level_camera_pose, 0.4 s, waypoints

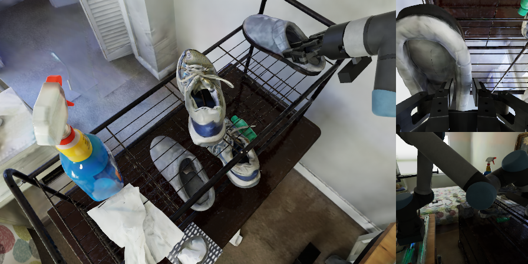R 252 493 495, -49 71 51, -72 0 -69, 26. Camera 866, 0 89 46, 100 -1 0
R563623374451571551428500431026

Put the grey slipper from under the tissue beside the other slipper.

R567618369451571551428500431048
